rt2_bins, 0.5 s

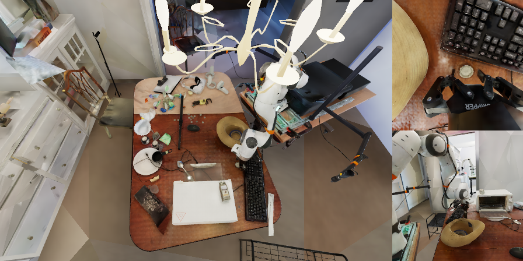R 501 301 21, 0 -1 -100, 28 96 -1, 71. Camera 991 578 1195, -24 -49 -84, -90 43 0

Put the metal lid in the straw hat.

0 129 128 125 128 128 128 50
